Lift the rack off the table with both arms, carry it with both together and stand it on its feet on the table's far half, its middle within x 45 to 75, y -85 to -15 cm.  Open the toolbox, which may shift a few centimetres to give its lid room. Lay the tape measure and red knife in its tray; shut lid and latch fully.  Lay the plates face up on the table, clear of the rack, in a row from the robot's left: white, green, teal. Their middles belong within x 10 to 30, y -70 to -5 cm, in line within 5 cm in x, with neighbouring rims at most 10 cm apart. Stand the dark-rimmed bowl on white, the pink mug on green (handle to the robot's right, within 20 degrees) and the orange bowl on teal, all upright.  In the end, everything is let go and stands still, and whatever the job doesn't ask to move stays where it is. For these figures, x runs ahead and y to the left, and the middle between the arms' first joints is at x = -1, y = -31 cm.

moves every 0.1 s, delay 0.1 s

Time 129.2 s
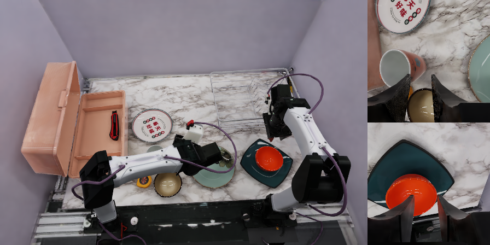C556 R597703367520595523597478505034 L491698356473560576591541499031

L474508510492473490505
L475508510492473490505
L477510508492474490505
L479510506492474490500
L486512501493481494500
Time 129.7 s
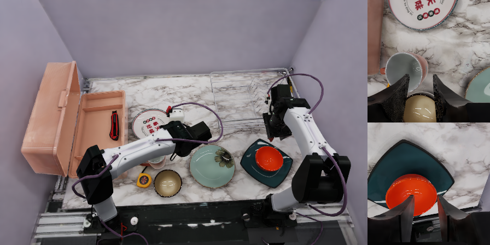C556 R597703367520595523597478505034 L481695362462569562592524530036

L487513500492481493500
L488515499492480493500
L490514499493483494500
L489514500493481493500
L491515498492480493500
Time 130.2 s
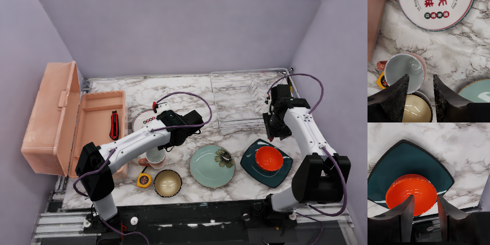C556 R597703367520595523597478505034 L476696364459575552587514548037

L492515498493483494500
L492516499493480493500
L492517497492479491500
L493518496492476489505
L494519496492475488505
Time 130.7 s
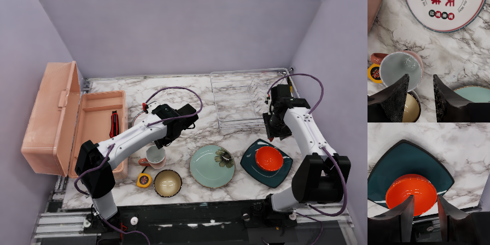C556 R597703367520595523597478505034 L474698365459581542575504566038

L497518494492481492500
L499516493493488496500
L499514493493493499500
L498513494493495501500
L497513494493496502500
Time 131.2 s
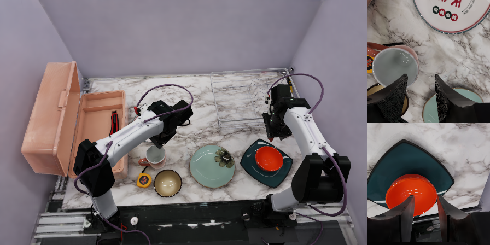C556 R597703367520595523597478505034 L474699364462586535566498575041

L497513494494497503500
L496511495494498503500
L497506496496499502500
L497502498
L498500499
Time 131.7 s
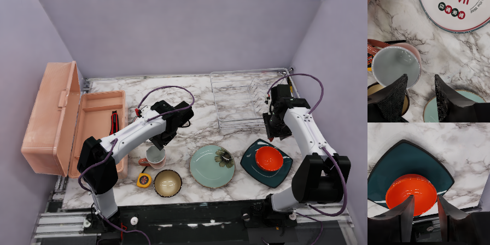C556 R597703367520595523597478505034 L473702363460587530564503577041

hold
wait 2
L499512501
L497525500
L496536499
L497540500
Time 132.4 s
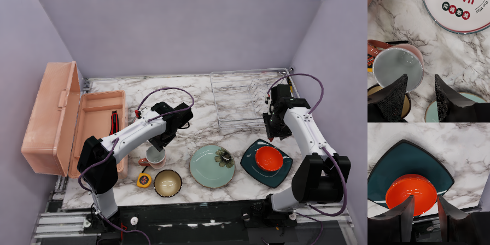C556 R597703367520595523597478505034 L471708361457586527563507577041

L501525504
L503514505503500498500
L503506505503500498500
L501505502
L500505501
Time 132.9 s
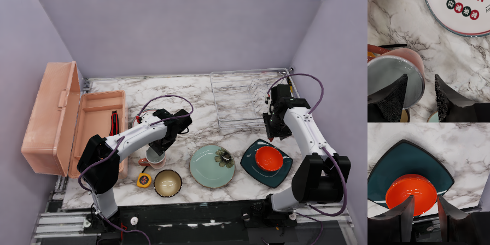C556 R597703367520595523597478505034 L472713362459587528563505577041

L499505500
L498504499500501501460
L499502500500501501460
L499500501500501501473
L499499500500501501495
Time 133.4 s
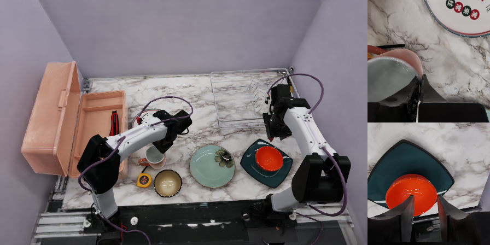C556 R597703367520595523597478505034 L472715362459587529563504577005

L499499500500501501495
L499499500500501501495
L499484500501500500495
L499469500502500499495
L501456500504507498495
L504446501506513497495
L505449499506520497495
L504454498505525498495
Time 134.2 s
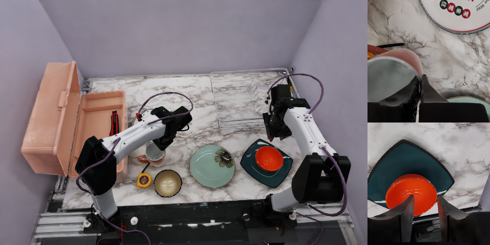C556 R597703367520595523597478505034 L473706363463587533568501573005

L507462497504529499495
L511468497504531500495
L517472497504533499495
L520475496504533498495
L524478495503533497495
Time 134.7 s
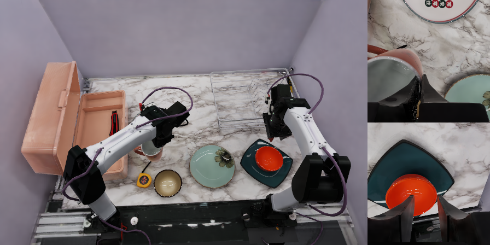C556 R597703367520595523597478505034 L475698363474586544588503547005

L526480493503533497495
L531481493504533497495
L533481492504533496495
L536481491504533495495
L538481491504533495495
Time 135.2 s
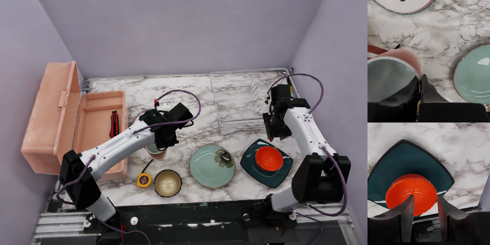C556 R597703367520595523597478505034 L484696360490586549599505512005

L540482490505533494495
L542482490505533494495
L543482491505533493495
L543483492505533493495
L541483493505533493495
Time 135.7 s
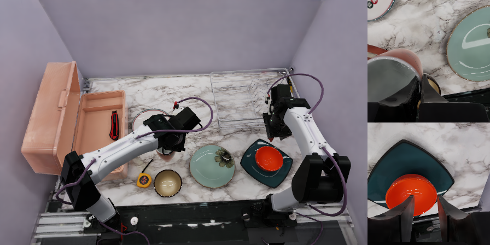C556 R597703367520595523597478505034 L496695356507587549597506475005

L541484494505533493495
L539484495504533492495
L538485496504533492495
L536485497504534492495
L536485497505534492495
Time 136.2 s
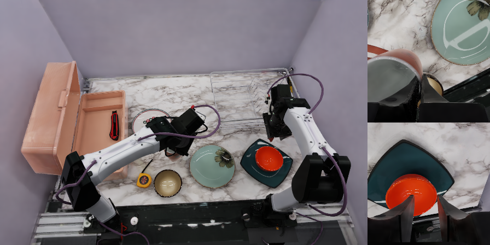C556 R597703367520595523597478505034 L504695352523588542582505444005

L535485497505535492495
L535484496505535491495
L535483496504535491495
L535482496504535491495
L536480496505534490495
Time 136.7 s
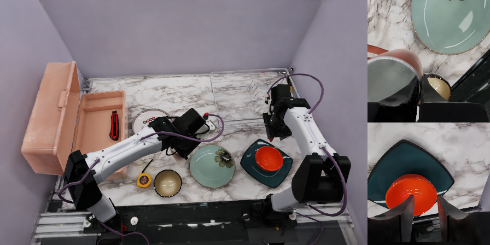C556 R597703367520595523597478505034 L510697349535589530557505418005

L536479495505534490495
L535479493504534490495
L535480491504535490495
L534481489503535490495
L533483487503535491495
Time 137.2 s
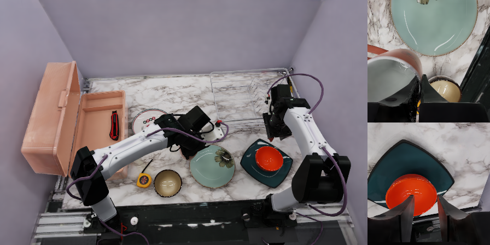C556 R597703367520595523597478505034 L516697346544588516525505403005

L533483486502536491495
L532484485502536491495
L530485485501536490495
L528486485501536490495
L526486485501536490495
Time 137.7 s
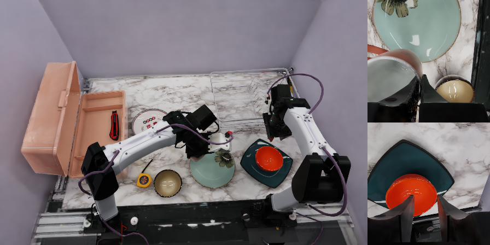C556 R597703367520595523597478505034 L522699342545589499489504401005

L526487486501536490495
L524488486501536491495
L523488486500536491495
L521489485499536491495
L520490484499536491495
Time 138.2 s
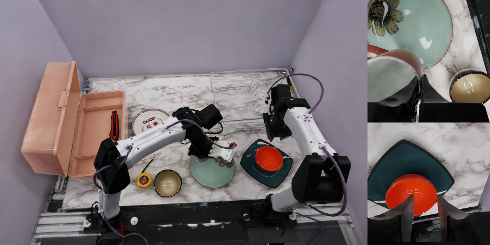C556 R597703367520595523597478505034 L525701340541590483453505412005

L517498484498534491495
L516505485498533492495
L515509485496525492495
L516508487496517492495
L517503488496511491495
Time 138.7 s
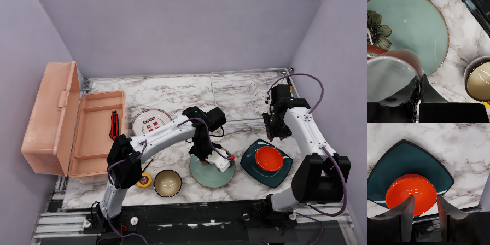C556 R597703367520595523597478505034 L524708338532590471429502430005

L516498487496507491495
L516500487495505492495
L516500488495504492495
L517501488495504492495
L517502488495504492495
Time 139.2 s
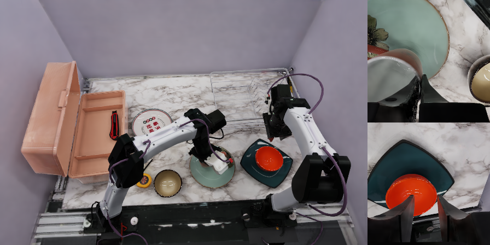C556 R597703367520595523597478505034 L524710338531590470426503432005

L517503488495503493495
L517502488495503493495
L517499488495503492495
L516497488495503492495
L516497488495503492495
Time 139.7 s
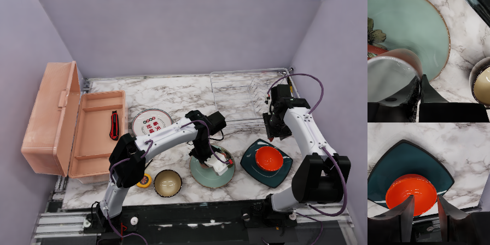C556 R597703367520595523597478505034 L524713338530590470426502433006

L516497488495503492495
L516497488495503492495
L516497488495503492495
L515497489495503493495
L512496490495502495495
L508496492496501496495
L503496497498500498495
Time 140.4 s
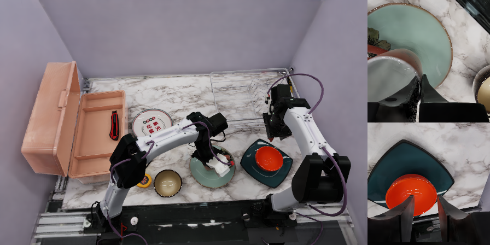C556 R597703367520595523597478505034 L528713335534587466424504435006

L501497500
L499497501
L499497502
L499497502
L499498502
L499497501
L499498501
L499498502
L499498501
L499498501
L499500502
L499502502
L500502502
L500502502
L500502502500499500529
L500502502500499500529
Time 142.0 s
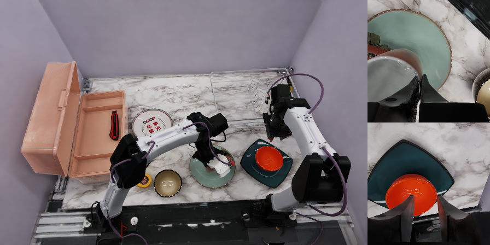C556 R597703367520595523597478505034 L529712334535587465424504435008

L499502502500499500525
L499502501
L499502500
L498502499
L498502499
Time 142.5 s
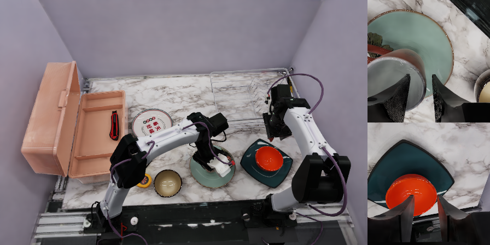C556 R597703367520595523597478505034 L529712335536587465424505435033

L498491499502500498500
L498480498504500495500
L497466498504500493500
L497454499504500492500
L490454499503496495508
L483458498501492499508
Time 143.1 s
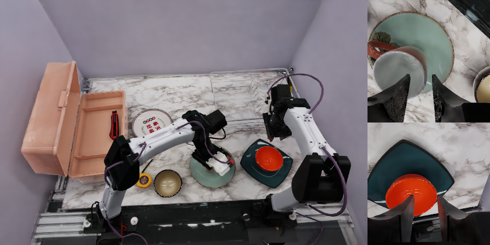C556 R597703367520595523597478505034 L529705335541586469425512435034

L469475497499490502511
L459490498499488504506
L451505500500488505508
L451516501500489506505
L468513504502492504500
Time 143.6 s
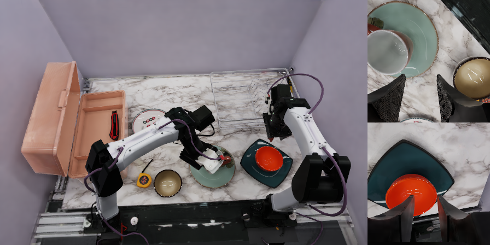C556 R597703367520595523597478505034 L518698333543586471432510427048

L470514507503492504500
L468516507504492505500
L469515506504493505500
L465514506504490507507
L464515506505489508507
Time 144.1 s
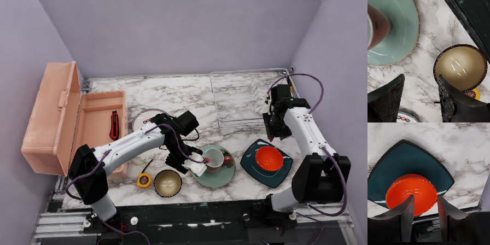C556 R597703367520595523597478505034 L505704332541588475439506421051

L468515504504490508505
L463515503504488511505
L461514503504486512505
L465513503504487511500
L461512502504487511505
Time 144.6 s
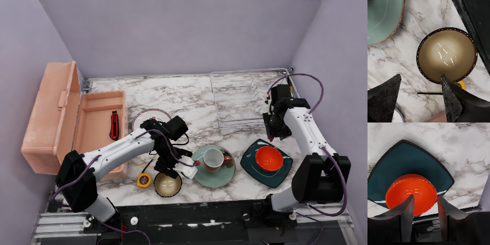C556 R597703367520595523597478505034 L492710331535592481450501414060

L459512502505487511505
L463511501504489510500
L460512501504489509505
L458512501504489509505
L462513500503490508500
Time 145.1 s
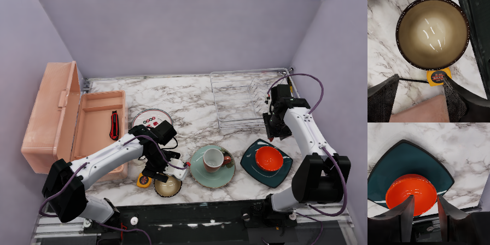C556 R597703367520595523597478505034 L479713331530595487461500408068

L464514500504490508506
L469515500504491507506
L469516500504491507505
L474513502503492506500
L481513504504492505508
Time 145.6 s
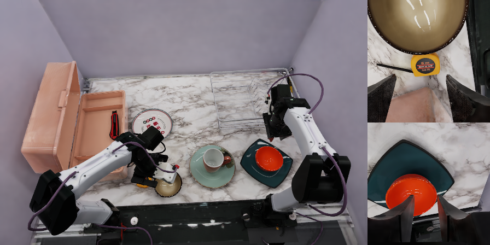C556 R597703367520595523597478505034 L468718329526596492471500404074

L485514504503493505507
L487515502503493505505
L488513503503493505500
L489512504504493505500
L489511504504494504500
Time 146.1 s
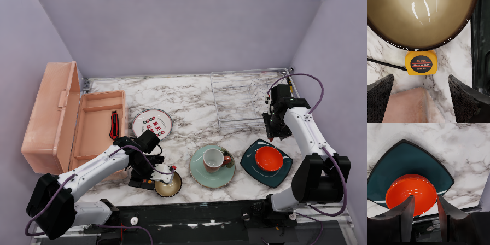C556 R597703367520595523597478505034 L466722329525597495478501403081

L488511504503494504500
L489509504503495504500
L491507504502496504500
L493505503502497504500
L493504503502498504500
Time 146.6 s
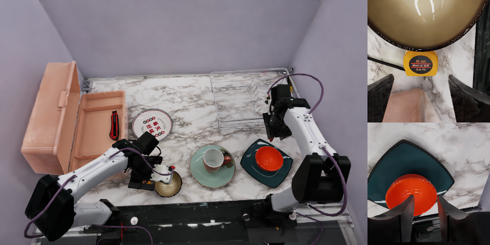C556 R597703367520595523597478505034 L465724330524597498482502402081

L492504502502498504500
L492504502502499504500
L493503501501499504500
L496501501
L498501501
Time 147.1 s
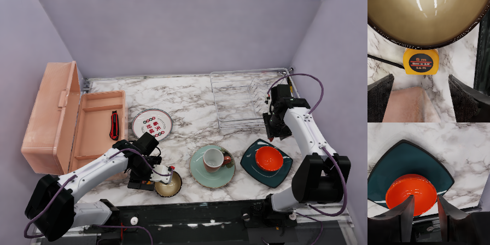C556 R597703367520595523597478505034 L463725330521598500483503402081

hold
hold
hold
hold
L501512500499502500500
L502523500499504500500
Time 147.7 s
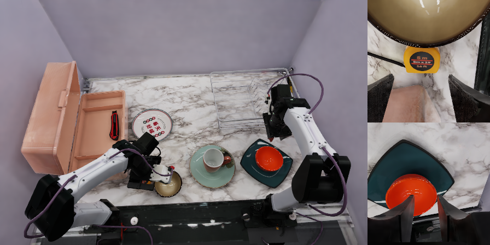C556 R597703367520595523597478505034 L463725330521598500483504402081

L503532500499504500500
L505534501500504499500
L507521504502503498500
L508510506503503497500
L508502507503503497500
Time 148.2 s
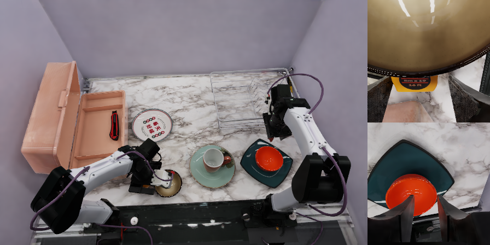C556 R597703367520595523597478505034 L462735329519598498483502402081

L506501504502503498500
L503501501
L502501500
L502501499499502500460
L501501499499502500460
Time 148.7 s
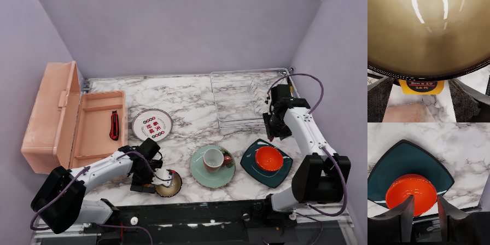C556 R597703367520595523597478505034 L463735331521598500482504402070

L501501498499501500460
L501500499499501500460
L501501499499501500460
L501501499499501500460
L499486499
